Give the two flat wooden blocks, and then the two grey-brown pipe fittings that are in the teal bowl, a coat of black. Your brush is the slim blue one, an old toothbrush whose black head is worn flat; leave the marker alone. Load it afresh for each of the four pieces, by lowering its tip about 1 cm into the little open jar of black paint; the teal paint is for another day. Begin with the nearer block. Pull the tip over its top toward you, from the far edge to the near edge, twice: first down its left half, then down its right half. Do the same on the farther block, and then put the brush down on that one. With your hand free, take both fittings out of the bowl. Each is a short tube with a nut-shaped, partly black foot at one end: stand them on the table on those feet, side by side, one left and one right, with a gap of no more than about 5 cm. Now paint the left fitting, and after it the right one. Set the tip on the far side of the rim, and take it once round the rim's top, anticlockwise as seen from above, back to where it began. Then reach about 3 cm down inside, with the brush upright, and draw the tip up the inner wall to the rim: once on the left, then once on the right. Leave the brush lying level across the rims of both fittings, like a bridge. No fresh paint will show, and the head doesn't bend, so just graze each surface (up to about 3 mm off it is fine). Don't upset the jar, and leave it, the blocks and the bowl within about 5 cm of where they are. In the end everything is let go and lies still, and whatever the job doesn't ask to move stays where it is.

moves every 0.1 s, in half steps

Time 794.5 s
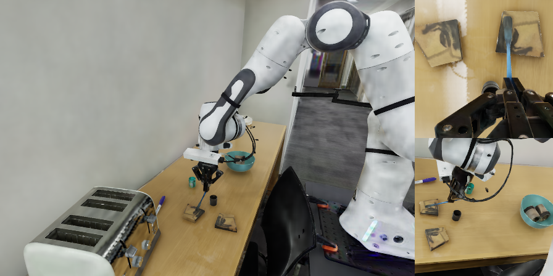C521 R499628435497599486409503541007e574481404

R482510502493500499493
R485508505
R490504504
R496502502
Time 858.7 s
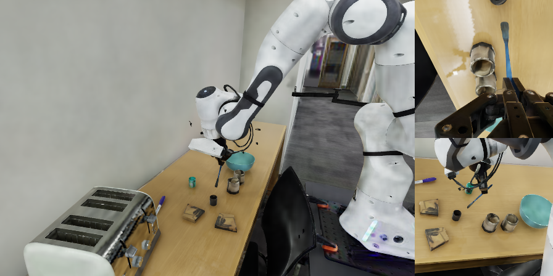C521 R517608460520592533416499554007e581473387

R566470524508500527493
R557478507506500525493
R545482499505498524493
R538486500506498522493
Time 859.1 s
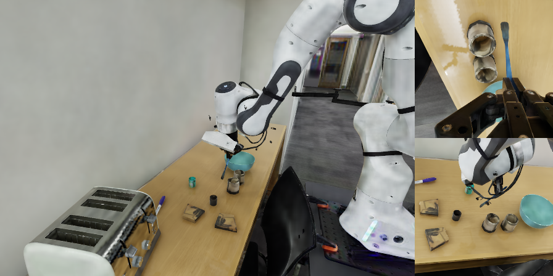C521 R525604466512592538416489553007e589468390

R534488499505498521493
R528490494503500520493
R521496490500500517493
R515502487498500514493
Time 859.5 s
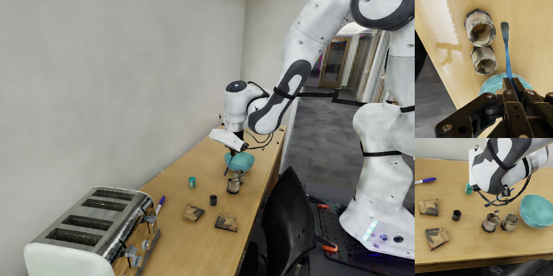C521 R529603470507591540417483553007e593466391

R511508488497498511493
R510510493497498509493
R511510497497498509493
R510510498497498509493
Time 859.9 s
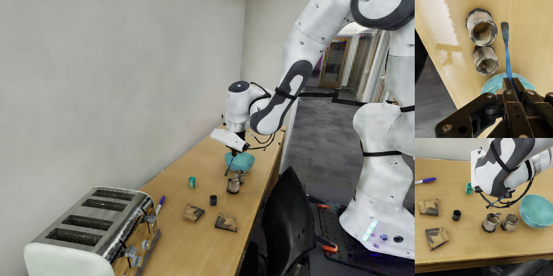C521 R530603470506592540417483554007e594466392

R507508496499498507493
R504508493499496507493
R501508490499496507493
R501508490499496507493
